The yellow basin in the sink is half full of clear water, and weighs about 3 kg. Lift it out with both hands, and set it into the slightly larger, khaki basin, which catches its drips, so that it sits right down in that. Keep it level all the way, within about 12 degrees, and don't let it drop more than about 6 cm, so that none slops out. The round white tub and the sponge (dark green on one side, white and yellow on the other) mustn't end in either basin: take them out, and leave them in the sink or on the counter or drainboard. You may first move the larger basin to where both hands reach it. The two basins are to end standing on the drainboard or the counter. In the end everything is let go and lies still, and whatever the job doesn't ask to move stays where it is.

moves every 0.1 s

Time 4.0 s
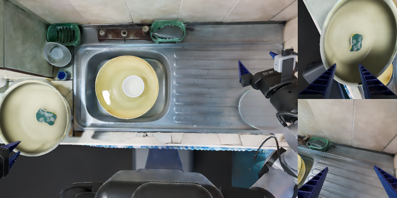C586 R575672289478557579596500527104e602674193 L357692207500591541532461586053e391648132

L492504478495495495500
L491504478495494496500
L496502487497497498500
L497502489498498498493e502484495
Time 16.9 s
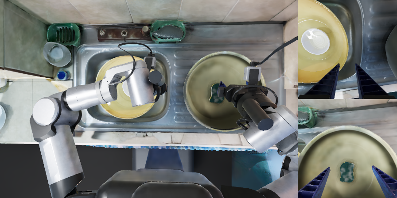C586 R566695270499584554600503497095e610660197 L491713264513599504599487494037e422646243

R489516486492505499495e503482514 L470519506501503505500
R493516487492505499500 L471519505501503505500
R495510492495503499500 L483512502500502503500
R495508493495503500500e501488508 L487512501500501502500
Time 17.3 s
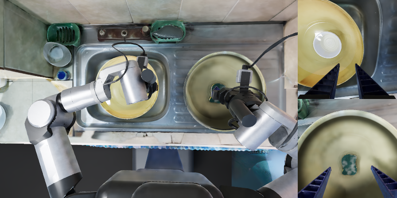C586 R562702264503590544599502490090e610656202 L480720267507600506599494489037e417648241

R495509493495503500500e503484509 L485514503501502502500
R497510493495503499500 L483516502500502503500
R497506496497502500500 L491509500
R497504497498502500500e502487505 L495509500500500502500
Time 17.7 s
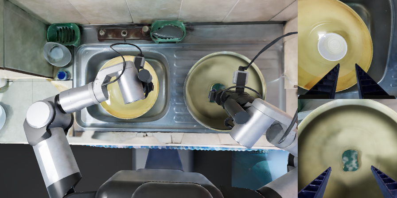C586 R561705262504592539599502486090e610653205 L476724268504600506599497487037e415649240

R497505496498502500500e504482506 L496511501
R499505496498501499500 L497512499500501501500
R499504497498501499500 L497510499
R499502498498501500500e501488505 L498508499500501501500
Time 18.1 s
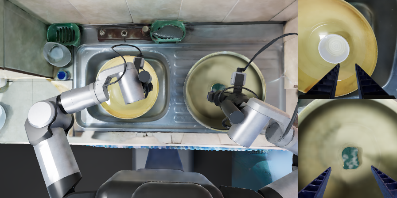C586 R560707260505593536599501484090e611649207 L474728268502600507599499486037e415650240

R498502499e502484505 L498507499
R501502499499501499500 L499506500
R499503498498502499500 L498507500499501501500
R498502499 L498507499
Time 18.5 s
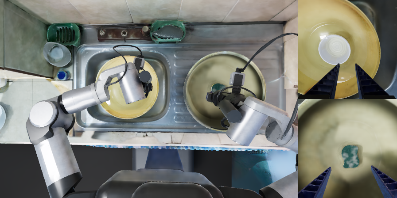C586 R560708259507594534598500482090e611646208 L474730268502600507599499485037e415651239

R498501500e501490502 L499504499
Re502489501
R501499501
hold
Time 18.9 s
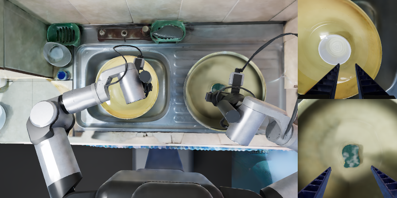C586 R559708259507594534598500482090e611644208 L474731268501600507599500485037e415652239

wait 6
R502511503500498500500 L502511500
R503522505500496500500 L503523501
R505530502498495500500 L502529500
R503531501498495500500 L502528500
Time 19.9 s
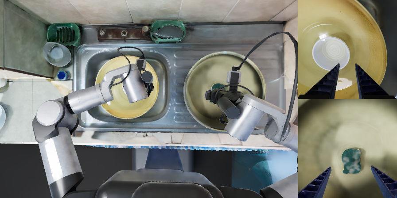C586 R560714262505594535599500488090e611646207 L475738269501600507599500485037e417655239

R503529499499497500500 L501526500
R501525497 L500522499
R501521496 L499518500
R501517497 L500514500
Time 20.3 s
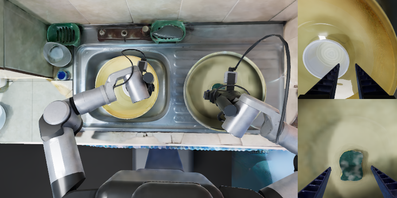C586 R561724262504594535600500490090e611650205 L475748268501600506599500485037e419660238

R501515496 L499511500
R500512497 L499509500
R500510496 L499508500
R500509497 L500507500
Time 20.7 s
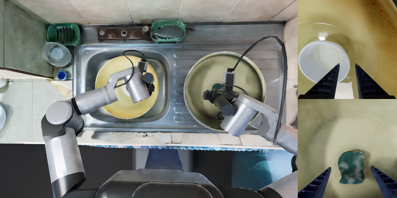C586 R561727262504594535600500490090e611652205 L475751268501600506599500485037e420661237

R500509497 L500506500
R500509497 L500506500
R501508497 L499505500
R501506496499500500460 L499504500500500501463
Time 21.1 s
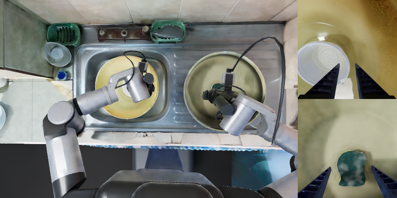C586 R561730262504594535600500490090e610653205 L475753268501600506599500485037e421662237

R500505497499500500460 L500503501501500501463
R500504497499500500460 L500501500501500500477e500505498
R500503497499500500460 L500500500500500500495e499504497
R500503497499499500460 L500501499500500500495
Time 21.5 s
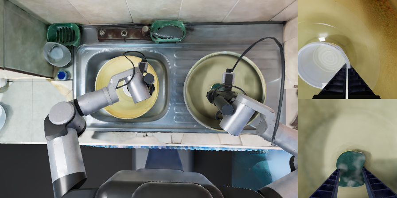C586 R561730262504594535600500490048e610654205 L475753269501600507599501485006e421664236

R500503497499499500460 L500501499500500500495
R500502497499500500460
R500502498
R500502498
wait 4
R500479500 L500480499
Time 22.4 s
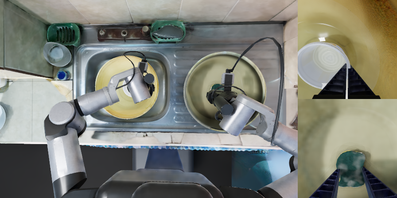C586 R561730261503594533600500490048e610653205 L475752268500600507599501485005e420663237

R500459500 L500459499500499500495
R504443514503500500490 L498445502501497499500
R507441521504500500490 L494444502501496499500
R513449530504500500490 L483452501501496500500
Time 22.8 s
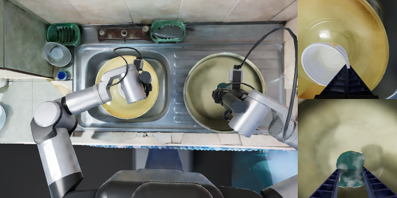C586 R563712263503595531600500491048e612644207 L472733267500600506600501490003e414655238

R516459535504500500490 L475460499501496500500
R519470536503501499490 L468474497501496500498
R519477536 L468483497501497499498
R518483535 L468492494500497500498
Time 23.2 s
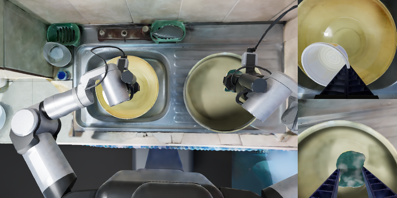C586 R570703275504595532600499491048e611639210 L459723266500600507600501496003e403648234

R517486535 L468495495500497500498
R517487534 L468497495500498499498
R517487533 L467497496500497500498
R517487533 L468497495500497500498
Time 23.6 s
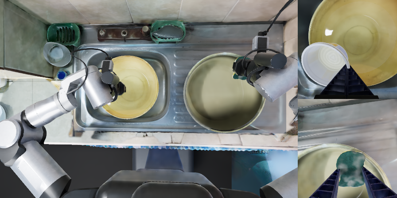C586 R577700287504594533600499491048e608639214 L445722264499600506600501500003e393644227

R517487534 L468496495501497500498
R517488534 L467497495501497500498
R518488533 L468497495500497500498
R518492533 L467497495500497500498
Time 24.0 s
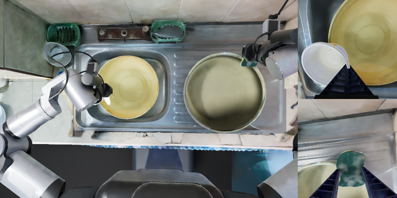C586 R584698299504594533600499491048e604639221 L432721262499600507600501504003e385639218

R518495533 L467497496500497499498e484492477
R515504530 L467497495500496500498e485492478
R514511527 L467497495500496500498
R510520520 L467497496500497500498
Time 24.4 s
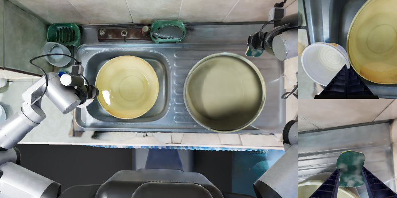C586 R591703309504594533600499490048e598641226 L419720260499600506600500508003e379634210

R507523515 L466497496500496500498
R503527509 L465498496501496500498
R503531504 L455500494500495503498
R501529501 L461502494499495502498
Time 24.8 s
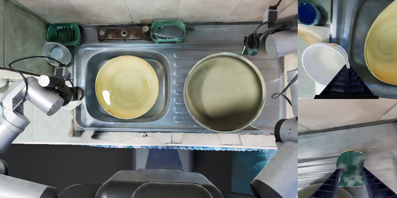C586 R592715312504594534600500490048e595646228 L405719258499600507599500513003e376628203

R501524501 L474502496500497500498
R501519502 L477502497
R501515502 L484505498
R501511502 L489507499500498500498
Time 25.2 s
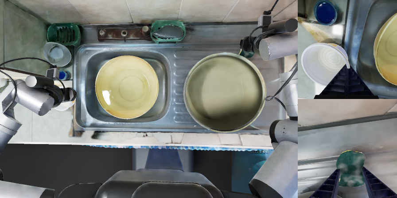C586 R592724312504594534600500490048e594650228 L397720258499600508599500515003e375626199

R501508502 L492508498
R501506502 L493508496
R501504502 L494508494
R501503503 L494508494
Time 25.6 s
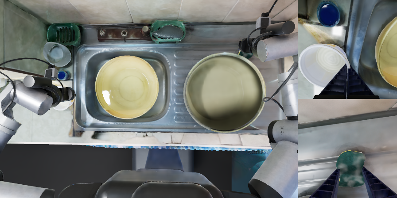C586 R592727312504594533599500490048e594651228 L396722259499600509599499515004e375626199

R500503503 L493508494
R500503503 L493508494
R501502502 L495507495
R501500502501500500528 L497505495498499501528
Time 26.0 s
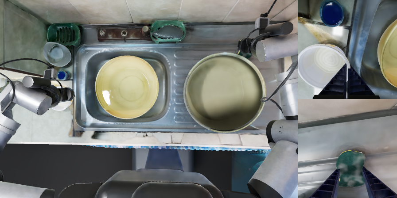C586 R592729312503594534599500490050e593652228 L394723258499600508599500516009e375626199

R501498502501499500528 L498503495498499501528
R501497502500499500524 L499501498499500500520
R500496503501500500506
R500495504
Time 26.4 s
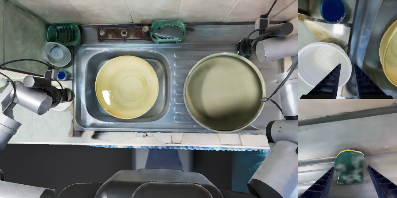C586 R592729311504594533600500490075e593652228 L393724257499600507599500516032e375627199

R499495504
R502497502
R500498501
R500498501
R500498501
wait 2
R500484500 L500497500
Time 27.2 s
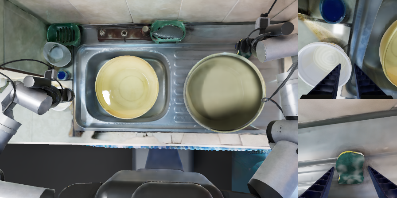C586 R592728312503594534600500491075e593652228 L393724257499600506599500516032e375627199

R500469500 L500494500
R499462503 L500493500
R494465500500499502500 L501492501
R492465498 L502492502
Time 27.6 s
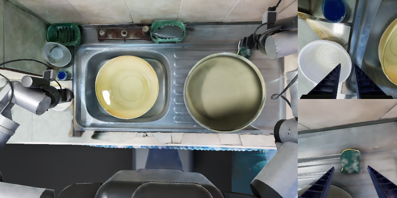C586 R591714311502594534600501491075e596646228 L394722257499600506599500516032e375625199

R491464497499499502500 L502492502
R493476499 L502494501
R486481496500499501496 L503495502
R478481489 L505494503
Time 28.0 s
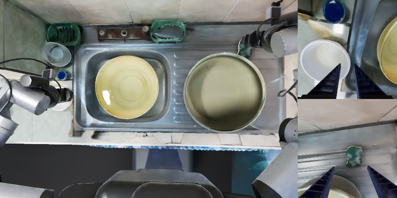C586 R587703310501595533600503491074e597642228 L394720257498600506599500516032e375624199

R478482492 L505494503
R476489491500498502500 L506496504
R470493487 L507497504501501499500
R467497484499499502495 L508497505502501498500
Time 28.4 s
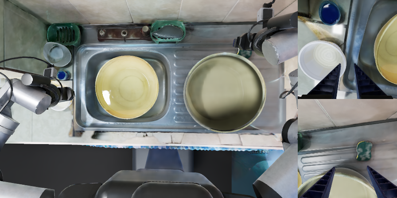C586 R577698307498594534600505492072e598640227 L396718258499600506599500516032e375625199

R468502482498498501495 L508497504503501497500
R468503483 L508498504503502497500
R465504483499498502500 L507500503502502498500
R466505482498498502500 L508500503502501498500
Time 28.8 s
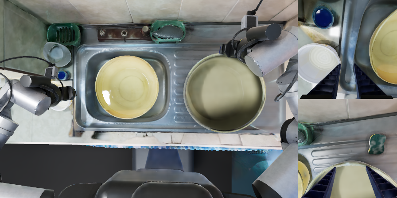C586 R563697300496594533600507493068e597642227 L400718260503599510599495514032e375624199

R467505482 L508501503502501497500
R466504483499499502495 L508501503502502497500
R465502484499498502495 L506501503502501498500
R466502483499498501495e494497506 L507501504502501498500
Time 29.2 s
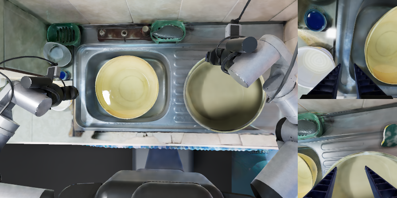C586 R551698294493595531599509493064e596644228 L402718261507599513599492512032e375624199

R465502484499498501500e493495507 L507502503502501498500
R467500485 L508502503502502497500
R466501484499498502500 L508502503501502497500
R465501484 L507502504502501497505
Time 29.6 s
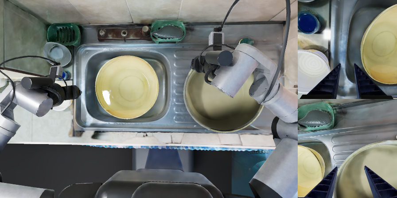C586 R536698287491595530599511494061e592643232 L406719263511598515599487509032e375625199

R466501484 L507502504502501497505
R465500484499498501494e487493510 L507502502502501498500
R466500484499498502494e488491510 L507502503502501498500
R467500485500498501495 L507502503502502498500
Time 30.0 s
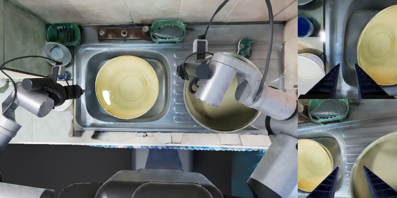C586 R523698281489595530599513495056e586642236 L408720264514597518598484508036e375625198

R466502484499498501500 L508503504502502497500
R466501484499498501500 L508503503502501497500
R467501484499498501500e482494510 L507503503502501497500
R466503484499498502500e482493509 L507502503502501498500
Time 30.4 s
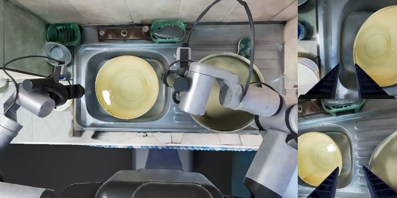C586 R511698276487595528599515496054e579642239 L411720265518596520598480505036e375626198

R467505485 L507503503502501498500
R469512485500498501494 L507503503502502497505
R471517485500498501494 L507503503502502497505
R477526487499499501495 L507503504502501498500
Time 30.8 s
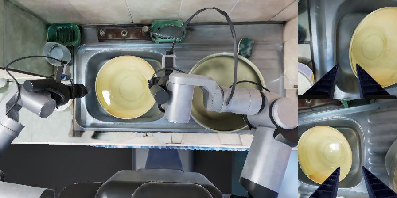C586 R497702271484594529598518498049e571643242 L414722266523595523597476502040e375627198

R482532489498499501500e490513500 L507503504502501498500
R491535491497499501500e497515497 L506502503501501497500
R497531495 L505502502
R499526495 L504502503502500499500
